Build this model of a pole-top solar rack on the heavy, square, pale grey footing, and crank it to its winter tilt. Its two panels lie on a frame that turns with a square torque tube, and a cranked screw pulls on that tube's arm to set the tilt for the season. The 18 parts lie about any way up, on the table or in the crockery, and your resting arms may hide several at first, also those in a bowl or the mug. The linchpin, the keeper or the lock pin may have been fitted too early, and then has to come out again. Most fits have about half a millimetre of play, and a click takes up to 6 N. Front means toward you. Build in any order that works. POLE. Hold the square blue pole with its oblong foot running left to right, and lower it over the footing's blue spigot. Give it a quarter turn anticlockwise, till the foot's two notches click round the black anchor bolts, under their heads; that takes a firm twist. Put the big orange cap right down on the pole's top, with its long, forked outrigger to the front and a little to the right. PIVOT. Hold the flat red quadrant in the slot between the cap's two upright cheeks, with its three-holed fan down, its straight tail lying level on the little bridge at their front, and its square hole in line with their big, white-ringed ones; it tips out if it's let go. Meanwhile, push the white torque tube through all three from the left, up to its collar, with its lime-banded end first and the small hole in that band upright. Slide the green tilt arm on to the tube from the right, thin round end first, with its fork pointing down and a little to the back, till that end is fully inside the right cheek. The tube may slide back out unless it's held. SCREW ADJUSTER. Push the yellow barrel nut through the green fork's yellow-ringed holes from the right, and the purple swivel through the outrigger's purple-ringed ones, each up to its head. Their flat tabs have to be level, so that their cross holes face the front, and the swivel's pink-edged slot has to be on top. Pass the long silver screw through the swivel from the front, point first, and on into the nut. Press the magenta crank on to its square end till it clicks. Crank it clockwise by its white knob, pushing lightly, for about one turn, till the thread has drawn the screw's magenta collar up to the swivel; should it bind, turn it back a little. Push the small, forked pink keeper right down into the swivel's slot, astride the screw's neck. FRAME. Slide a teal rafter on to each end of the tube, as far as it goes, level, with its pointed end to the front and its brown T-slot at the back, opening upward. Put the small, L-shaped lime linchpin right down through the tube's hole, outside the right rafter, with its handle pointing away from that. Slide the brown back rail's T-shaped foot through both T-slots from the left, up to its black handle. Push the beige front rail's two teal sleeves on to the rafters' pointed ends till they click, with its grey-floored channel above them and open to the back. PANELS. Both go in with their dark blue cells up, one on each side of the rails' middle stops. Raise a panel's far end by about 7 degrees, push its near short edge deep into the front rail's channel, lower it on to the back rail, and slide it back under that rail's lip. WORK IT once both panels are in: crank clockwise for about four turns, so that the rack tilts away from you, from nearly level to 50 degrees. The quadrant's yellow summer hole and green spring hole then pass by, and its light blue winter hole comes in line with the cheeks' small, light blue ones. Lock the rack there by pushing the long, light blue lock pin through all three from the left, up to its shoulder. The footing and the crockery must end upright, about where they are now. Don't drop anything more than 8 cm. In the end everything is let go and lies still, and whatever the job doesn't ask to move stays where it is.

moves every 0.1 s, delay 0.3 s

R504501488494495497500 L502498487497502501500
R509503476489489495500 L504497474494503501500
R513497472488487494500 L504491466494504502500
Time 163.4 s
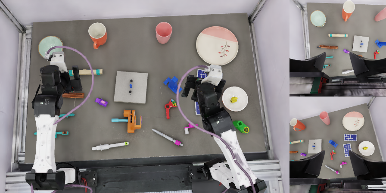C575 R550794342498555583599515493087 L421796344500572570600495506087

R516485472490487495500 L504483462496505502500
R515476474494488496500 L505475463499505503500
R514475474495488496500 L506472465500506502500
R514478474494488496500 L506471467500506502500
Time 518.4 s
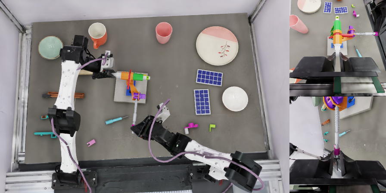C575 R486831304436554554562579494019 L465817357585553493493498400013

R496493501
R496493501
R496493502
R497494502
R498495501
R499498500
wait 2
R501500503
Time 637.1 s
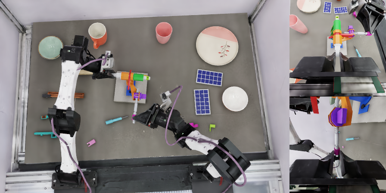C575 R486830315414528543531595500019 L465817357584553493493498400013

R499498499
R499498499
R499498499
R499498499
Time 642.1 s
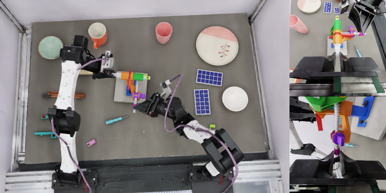C575 R487829326413527542530595501019 L465817357585553493493498400013

R501500507
R500501506
R500501506
R501501506
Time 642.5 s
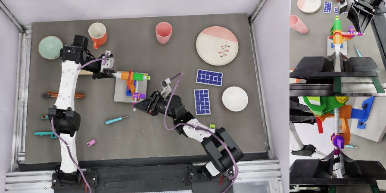C575 R487829328413527542530595500019 L465817357585553493493498400013

R501501508
R501501507
R501501506
R501501505
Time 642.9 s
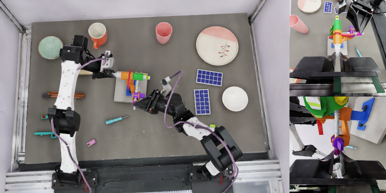C575 R487829329413527541529596500019 L465817357585553494493499400013

R501501506
R501501506
R501501506
R501501505
R501502505
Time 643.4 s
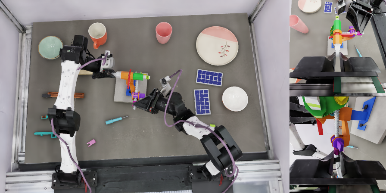C575 R487829329412527539529596500019 L465817357585553494493499400013

R501501505
R501501505
R501502505
R501502505
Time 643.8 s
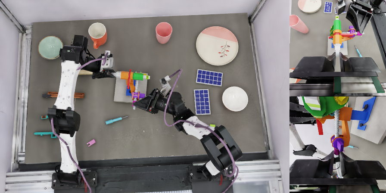C575 R486829329412527539529596499019 L465817357585553494493499400013

R501501505
R500501502
R500501499
R499501497
R499502495
R501502497498503500490
R503502499497503500490
R504502499497503500490
R503501498496503500490
R502501497496502500490
R502501497496502500490
R502501499496502500490
R502501501497502500490
R503501503497502500490
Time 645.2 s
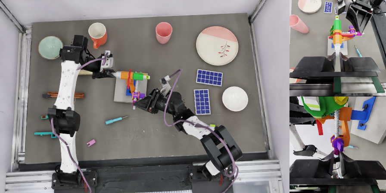C575 R486829329412527539529596499018 L465817357585553494493499400013

R503501506497502500490
R503501505497502500490
R503501505497502500490
R503501505497502500490
R503501505498503500490
R502501505498503500490
R502501505498503500490
R503501505498503500490
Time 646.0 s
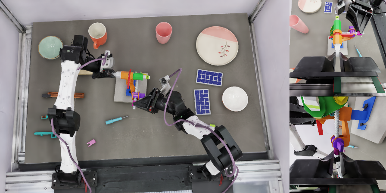C575 R486828329412528538529596498019 L465817357585553494493499400013

R503501505498503500490
R502501504
hold
hold
R501501499500499500490
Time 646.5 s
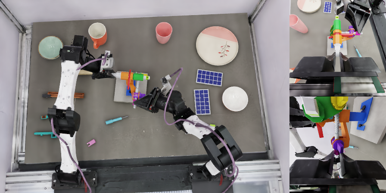C575 R487829331413529540529596495019 L465817357585553493493498400013

R500501499500498500490
R500501499500497499490
R500501499500496499490
R500501499500496499490
R500501500501496500490
R500502499501496500490
R500502499501497500490
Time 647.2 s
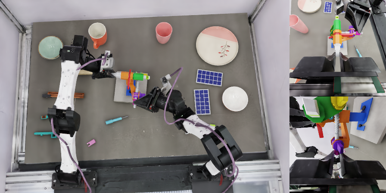C575 R487828331413529539529596494018 L465817357585553494493499400013

R500502499
R500502499
R500502499
R500502499
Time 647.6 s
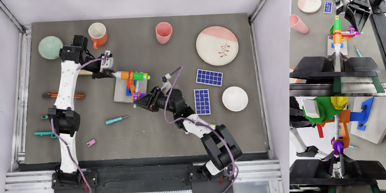C575 R487828331412529538529596494019 L465817357585553494493499400013

R499502499
hold
hold
hold
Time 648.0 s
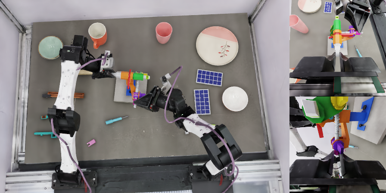C575 R487828331412528537529596495019 L465817357585553494493499400013

hold
R500500500500500500514
R501500500
R501500500500500500520
R500498498500500500509 L500500502
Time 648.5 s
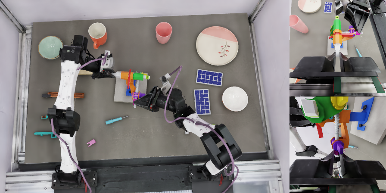C575 R487828331411528537529596496019 L465817357585553494493499400013

R498496494500498501506 L500501503
R496496492500497501500 L500500503
R496496492500497501500 L500501503
R497496493500497501500 L500501503
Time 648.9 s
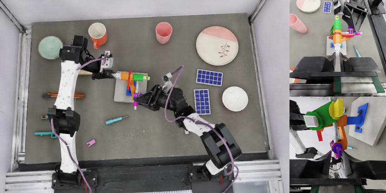C575 R488830333413529540530595494038 L465817356585553493493497400013

R498496494 L500501503
R499496495 L500501503
R499496495 L500500503
R499496495 L500500502
R499497495
R499499496
R499501497
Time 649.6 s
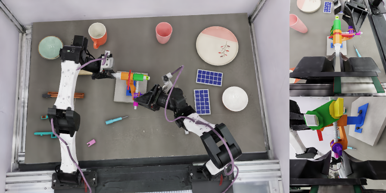C575 R488829333413529540529595495038 L465817357585553493493497400013

R499503497
R500503498
R500502499
R501502500
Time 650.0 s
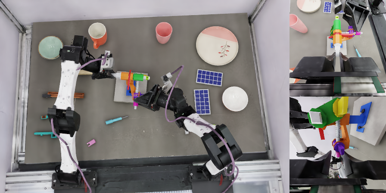C575 R488828332412528539529596496038 L465817357585553493493497400013

R501502500
R501502500
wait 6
R512502490500497498500
R523502480500493497500
R530502473501490495500
R534501476507486493500
R533505480511483491500
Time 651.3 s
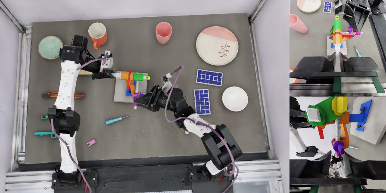C575 R489829329411530536530595495038 L465817357585553493493497400013

R530512482513481490500
R528516484512480489500
R525513485512480489500
R523507489514481490500
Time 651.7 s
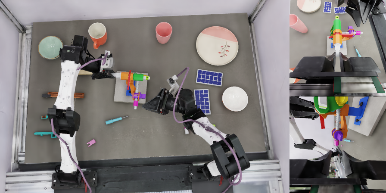C575 R499827325410532529535593506038 L465817357585553493493497400013

R521501492515481492500
R521500492515482493500
R520501492514482493500
R520501491513483493500
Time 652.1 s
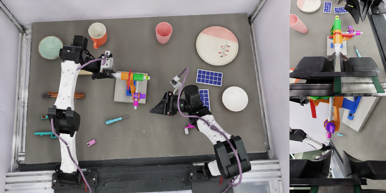C575 R507832322410539518542588521038 L465817357585553493493497400013

R520501491512483493500
R520501492512483493500
R520502491511483493500
R520503491510483493500
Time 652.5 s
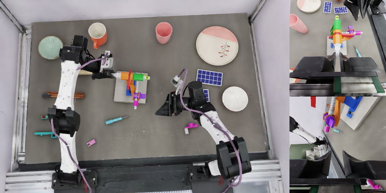C575 R513832321411544511544581539038 L465817357585553493493497400013

R520505490509483492500
R521507490509482492500
R521507490509482492500
R523508491510482491500
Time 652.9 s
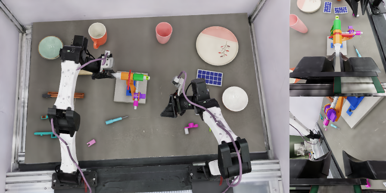C575 R518832320413549504543571555038 L465817357585553493493497400013

R525509491510482490500
R526509492511481489500
R527509493511481489500
R528509493511480488500
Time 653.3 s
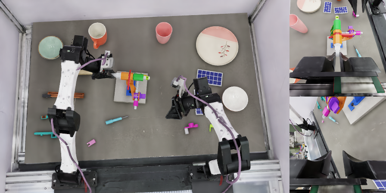C575 R524833319417555497538561569038 L465817357585553493493497400013

R528509493511481488500
R528509493511481488500
R528509493510481488500
R529508493510481488500
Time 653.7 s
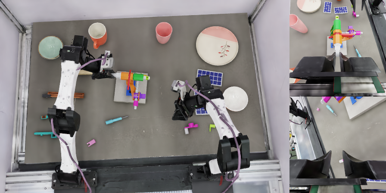C575 R529835319422562492531549581038 L465817357585553493493497400013

R529507494511481488500
R529507494511481488500
R528506493511481488500
R528504493511481488500
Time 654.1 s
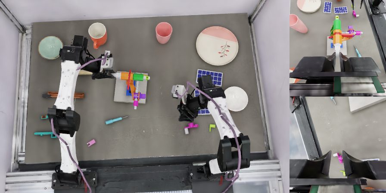C575 R537838318432572489519532593038 L465817357585553493493497400013

R529503492511481488500
R529503491511481488500
R529505488510480488500
R529508486509479488500
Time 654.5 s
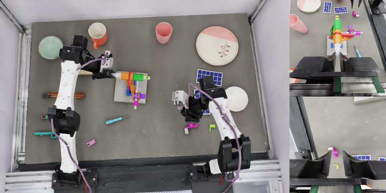C575 R544839319441580489506517598038 L465817357585553493493497400013

R533510484508480489500
R537512484508482489500
R530510485504487492500
R524513486501493495500
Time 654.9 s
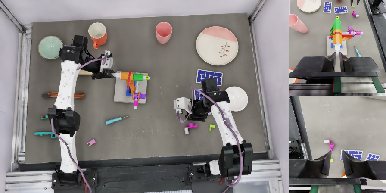C575 R551840319451587493489502599038 L465817357585553493493497400013

R518516488498497498500
R517519487496500499500
R514516490497501499500
R506513491497500499500
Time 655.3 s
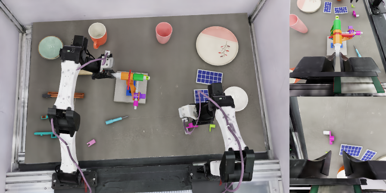C575 R558842317456590495481496598038 L465817357585553493493497400013

R501511489495500500500
R499511487494500500500
R499510486494500500500
R498511485493500500500
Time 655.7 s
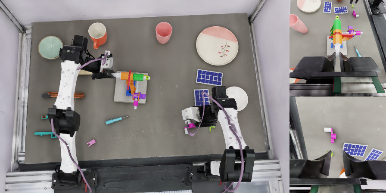C575 R561846316456590495483497598038 L465817357585553493493497400013

R497511485493501500500
R497509486493501500500
R497508487493501500500
R498505489493501500500
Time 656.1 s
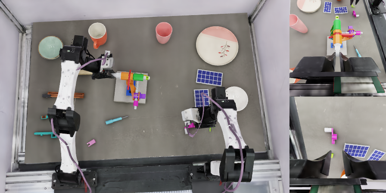C575 R561848315456590494483498598038 L465817357585553493493497400013

R499505489494501500500
R499505488493501500500
R499505488493501500500
R499504489494501500500
